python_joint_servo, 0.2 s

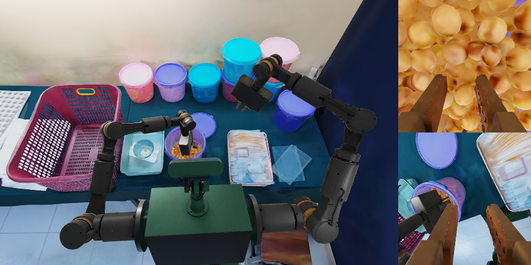R joints 61 76 146 68 143 -76 -105, 455 -209 403, 10 25 -96, -57 -78 -26, 19. L joints -45 102 34 -71 -143 68 39, 415 37 92, -16 -6 -99, -97 18 14, 20. Camera -149 -7 1153, 54 -2 -84, -5 -100 -1
right.servo_j([1.059, 1.322, 2.548, 1.195, 2.501, -1.326, -1.824])
right.gripper.move(0.019)
left.servo_j([-0.785, 1.779, 0.588, -1.233, -2.490, 1.192, 0.683])
left.gripper.move(0.020)

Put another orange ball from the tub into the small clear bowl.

right.servo_j([1.056, 1.325, 2.547, 1.199, 2.501, -1.325, -1.825])
right.gripper.move(0.020)
left.servo_j([-0.784, 1.780, 0.591, -1.237, -2.487, 1.186, 0.681])
